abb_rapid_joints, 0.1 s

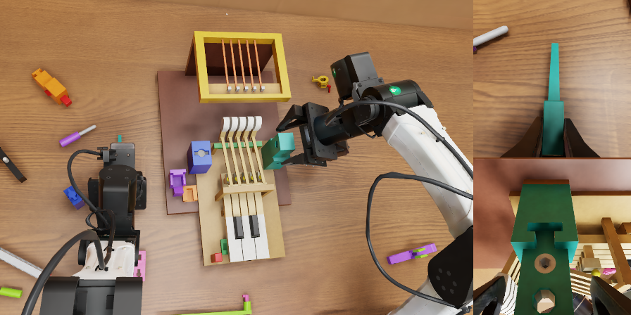R joints 14 115 95 -64 -30 102, 376 -75 133, -2 50 -86, -100 -5 0, 67. L joints -3 96 24 27 -4 -2, 353 237 15, 70 2 -71, 2 -100 -1, 15. Camera 140 206 860, 27 -23 -93, -6 -97 23
T_ROB_R: MoveAbsJ [13.7,114.8,94.5,-64.5,-29.7,102.1], vmax, fine, tool0;
T_ROB_R: g_MoveTo 67.5;
T_ROB_L: MoveAbsJ [-3.0,96.5,23.9,27.1,-3.9,-2.2], vmax, fine, tool0;
T_ROB_L: g_MoveTo 15.0;

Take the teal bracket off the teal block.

T_ROB_R: MoveAbsJ [13.7,114.8,94.5,-64.4,-29.6,102.1], vmax, fine, tool0;
T_ROB_R: g_MoveTo 25.7;
T_ROB_L: g_MoveTo 0.0;
